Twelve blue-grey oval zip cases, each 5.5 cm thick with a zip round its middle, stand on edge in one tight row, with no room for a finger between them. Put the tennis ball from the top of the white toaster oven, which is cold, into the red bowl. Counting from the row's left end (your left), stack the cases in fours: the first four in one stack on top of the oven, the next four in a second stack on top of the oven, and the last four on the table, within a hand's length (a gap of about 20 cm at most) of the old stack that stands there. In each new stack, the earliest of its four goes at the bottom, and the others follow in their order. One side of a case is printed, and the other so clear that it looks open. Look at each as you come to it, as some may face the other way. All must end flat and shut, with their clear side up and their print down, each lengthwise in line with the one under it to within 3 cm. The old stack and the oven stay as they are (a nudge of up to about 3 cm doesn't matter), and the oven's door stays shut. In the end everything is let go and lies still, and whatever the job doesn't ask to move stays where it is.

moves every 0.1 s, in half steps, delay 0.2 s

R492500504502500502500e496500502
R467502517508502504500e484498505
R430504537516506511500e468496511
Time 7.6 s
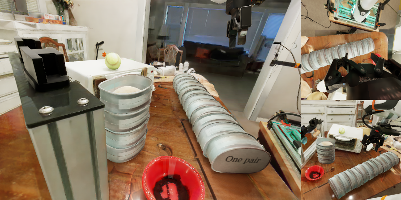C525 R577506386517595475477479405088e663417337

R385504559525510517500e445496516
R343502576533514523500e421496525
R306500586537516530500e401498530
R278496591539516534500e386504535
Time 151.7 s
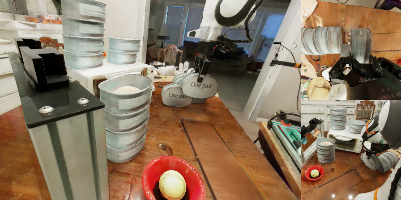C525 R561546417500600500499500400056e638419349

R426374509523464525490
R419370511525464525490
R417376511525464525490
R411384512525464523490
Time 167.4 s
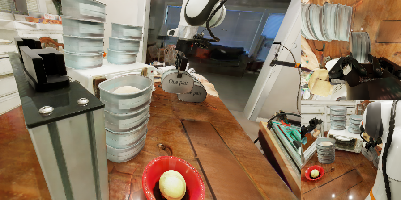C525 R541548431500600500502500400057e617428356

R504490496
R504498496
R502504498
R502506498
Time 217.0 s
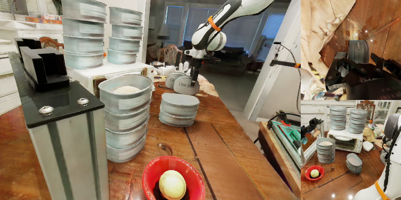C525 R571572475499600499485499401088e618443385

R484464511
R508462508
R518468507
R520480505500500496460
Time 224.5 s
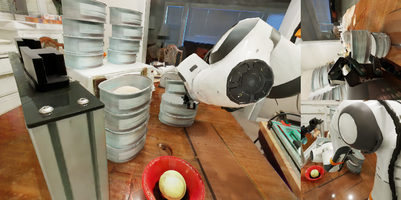C525 R538547385500540592500592460073e613427335

R486498509506500498506
R490498506
R494500502
hold
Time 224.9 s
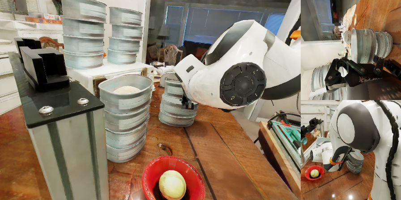C525 R536547387501538593500593462088e611428335

R500498498
R502496498
R502496498
R502496500
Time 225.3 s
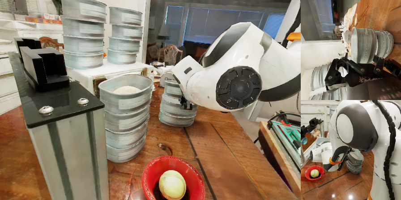C525 R536547386501537593500593463088e610429335

R504496512490500502500
R503496526480500501500
R502496504480500501500
R503496478484498499500
R507496438488498500500
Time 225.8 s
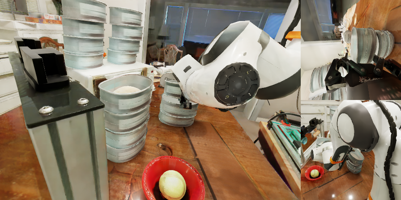C525 R535547389502540591499591460088e611429336

R510504414490498498500
R513504422492500498500
R515466423
R515430421
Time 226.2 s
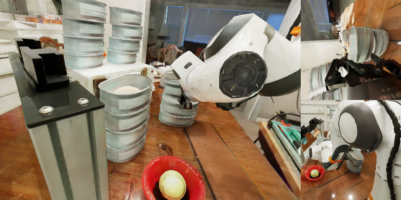C525 R534547381499543590499590457088e613427335

R513432438
R512448458
R515472481496502496500
R516492495496502494500
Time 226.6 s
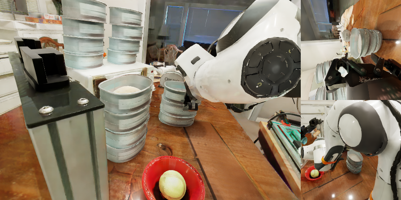C525 R534539371499543590498590457088e616426333

R518500497496502494500
R518502497496504496500
R516500497
R512498498
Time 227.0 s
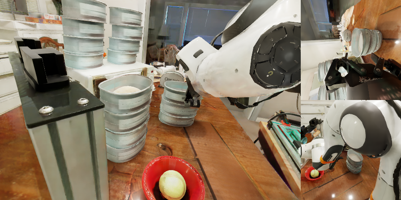C525 R535539371500544590499590456088e618425332

R506496498
R504496500
hold
hold
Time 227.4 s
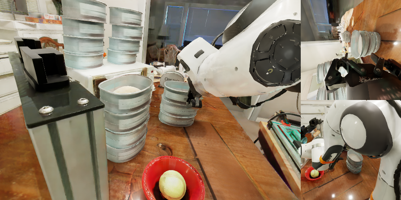C525 R536538371501545590499590455088e618425332

hold
hold
hold
hold
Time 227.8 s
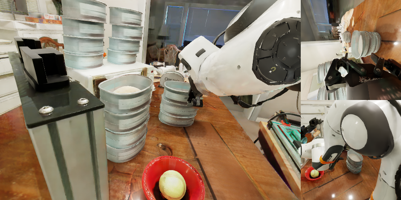C525 R536538371501544590499590456088e620424332

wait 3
R499480514488500496500
R501456528478500491500
R504444552472504491500
R505436574470508493500
R507442580472510493500
R508460586474510493500
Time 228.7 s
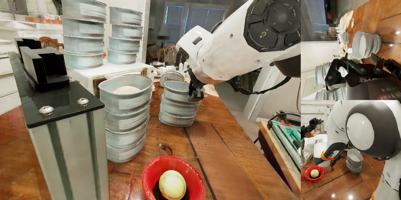C525 R537532376506552585502585447088e625422334

R506476586474510495500
R502486586474510495500
R502494590474510497500
R500498594474510497500
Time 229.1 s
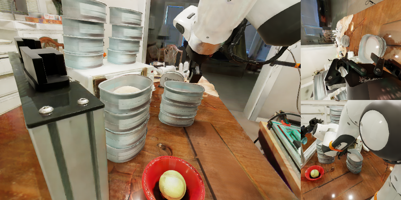C525 R540526389513562577502578437088e632420338

R498502592476510497500
R498506592476510499500
R496510594476510499500
R494514592476508499500
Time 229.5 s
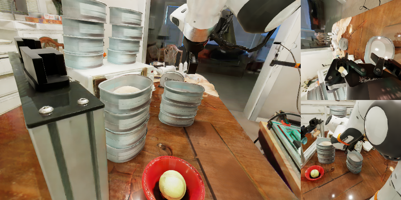C525 R542526403519571568499569428088e633419341

R492520596476508501500
R490526600476508501500
R490528598476508501500
R490530602476506501500
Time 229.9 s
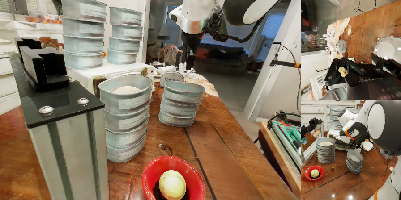C525 R544526416521579558495560420088e632420345

R488532604478506501500
R488532602478504503500
R488536602478504503500
R488538604478504505500
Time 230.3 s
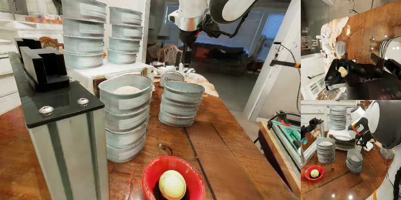C525 R546529429522586547491549413088e629422349

R488538602480502505500
R488540606480502505500
R490542608480502505500
R490542606480502505500
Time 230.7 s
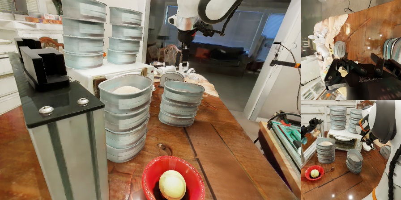C525 R547532442520591536488539409088e624424355

R490544608480500507500
R489546610480500507500
R488548606482500507500
R490550608482500509500
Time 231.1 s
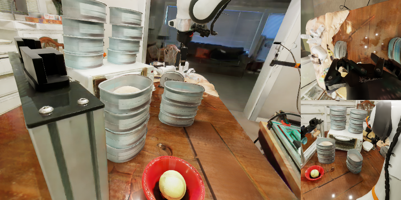C525 R549535455517595525486528405088e619429362

R490552606480500509500
R490552602480498509500
R490552602480498509500
R492554598478498509500
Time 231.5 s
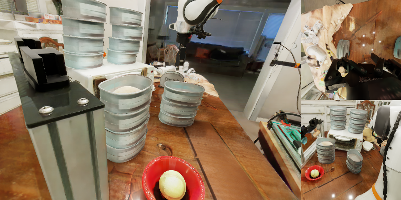C525 R550540469511598518485519403088e616435371

R492552592478498509500
R489546570482500507500
R489542562484500505500
R488540550486500505500
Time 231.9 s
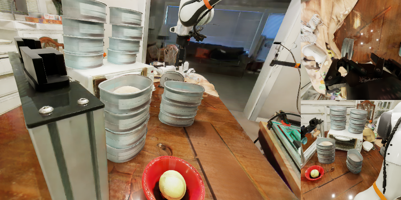C525 R551544482506599510485511402088e613442381

R488536546486498505500
R492534542486500505500
R494532538488500506500
R495530532490500504500
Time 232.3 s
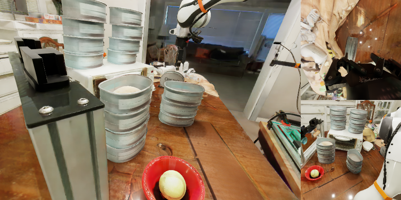C525 R550547488503600506486506401088e612449387

R495530528490500504500
R495530524490500504500
R497530522490500504500
R499528522490502504500
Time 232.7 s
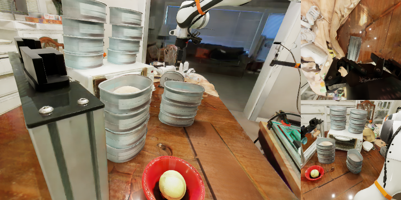C525 R550548492502600504486504401088e612453390

R499526516490502504500
R498524512492502502500
R498522508492502502500
R498522504492502502500
